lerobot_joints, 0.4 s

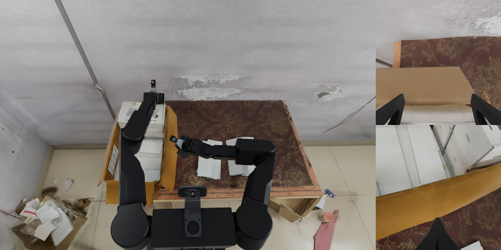R joints -72 24 90 -108 -59 -18 49, 433 64 286, 42 57 -71, 90 -38 23, 0. L joints 86 -9 -109 23 109 11 -41, 764 198 284, 61 -2 -79, -3 -100 0, 74. Camera -105 36 1309, 55 -3 -83, -2 -100 2
{"right_j1.pos": -72.5, "right_j2.pos": 24.1, "right_j3.pos": 90.0, "right_j4.pos": -108.5, "right_j5.pos": -59.4, "right_j6.pos": -18.1, "right_j7.pos": 49.5, "right_grip.pos": 0, "left_j1.pos": 85.6, "left_j2.pos": -8.8, "left_j3.pos": -109.2, "left_j4.pos": 23.0, "left_j5.pos": 109.0, "left_j6.pos": 10.7, "left_j7.pos": -40.6, "left_grip.pos": 74}

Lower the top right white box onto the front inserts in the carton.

{"right_j1.pos": -77.1, "right_j2.pos": 17.2, "right_j3.pos": 92.4, "right_j4.pos": -99.5, "right_j5.pos": -59.6, "right_j6.pos": -8.2, "right_j7.pos": 56.1, "right_grip.pos": 0, "left_j1.pos": 84.6, "left_j2.pos": -8.4, "left_j3.pos": -109.3, "left_j4.pos": 22.1, "left_j5.pos": 109.2, "left_j6.pos": 10.1, "left_j7.pos": -42.7, "left_grip.pos": 75}
